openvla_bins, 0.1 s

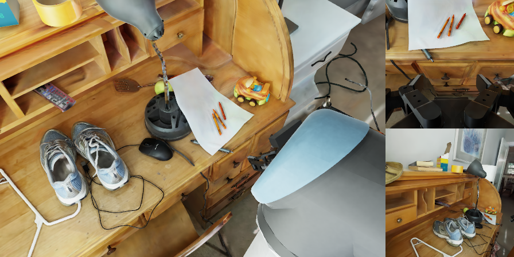R 201 65 927, -41 -2 91, 79 -51 34, 83. Camera 1015, 0 -56 -83

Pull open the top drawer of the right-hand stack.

127 132 136 126 125 117 162
